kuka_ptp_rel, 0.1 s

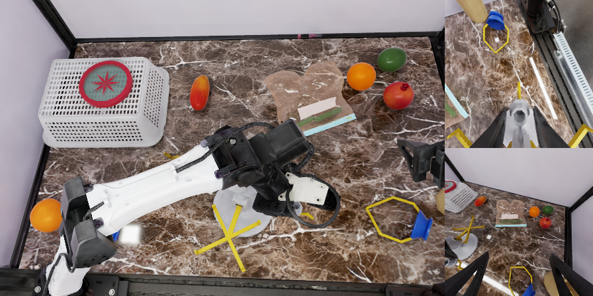R joints 21 51 63 -47 -2 -2, 267 -309 294, 76 28 -58, 34 -94 0, 95. L joints -64 126 121 -62 22 40, 176 -93 160, -18 -50 -85, -95 31 2, 41. Camera -6 -5 850, 41 8 -91, 4 -100 -7

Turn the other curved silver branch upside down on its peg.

R: GRIP(94.9)
L: PTP_REL {A1 -0.04, A2 0.01, A3 0.08, A4 -0.07, A5 -0.01, A6 -0.02}
L: GRIP(0.0)
